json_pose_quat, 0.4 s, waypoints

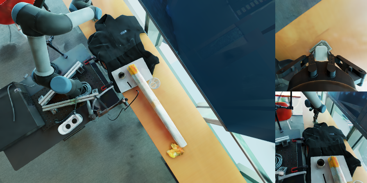R 454 495 41, 0 1 -100, 50 87 1, 40. Camera 367 -390 1302, 5 8 -100, 85 -53 0
{"arm": {"position": [0.454, 0.495, 0.041], "rotation": [0.000, -0.257, -0.966, -0.003], "gripper": 0.040}}

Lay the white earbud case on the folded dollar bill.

{"arm": {"position": [0.452, 0.494, 0.030], "rotation": [0.001, -0.257, -0.966, 0.000], "gripper": 0.054}}
